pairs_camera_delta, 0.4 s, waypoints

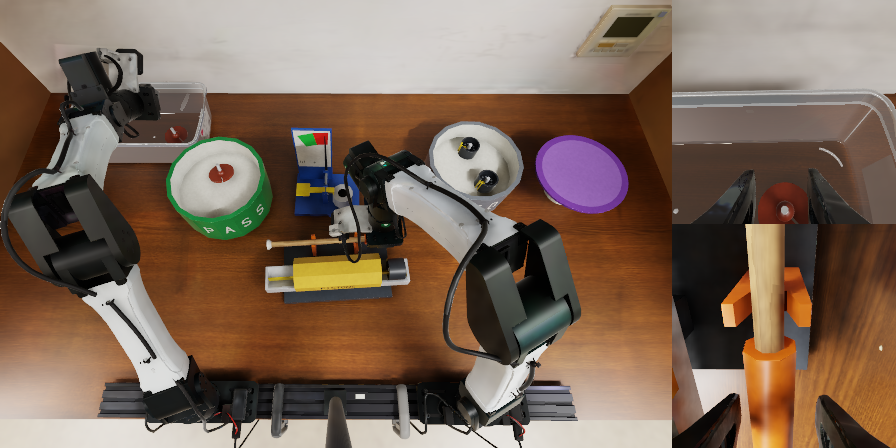R 95 24 758, 7 38 92, -5 -92 39, 39. L -414 -285 801, -1 -50 87, 100 1 1, 27. Camera 785, 0 -39 -92

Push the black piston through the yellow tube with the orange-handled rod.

R: position x=+2 y=+6 z=+3 rotation rx=-0.4 ry=+0.4 rz=-0.7 grip=-1 | L: position x=+1 y=+0 z=+0 rotation rx=+0.0 ry=+0.1 rz=+0.0 grip=-1
